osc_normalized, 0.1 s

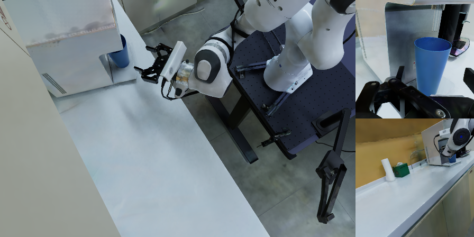R 539 -264 173, 55 -81 -18, -82 -57 2, 88. Camera 674 239 1082, -14 -25 -96, -86 50 0

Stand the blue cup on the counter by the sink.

[0.003, 0.000, -0.088, -0.014, -0.011, 0.004, -0.99]
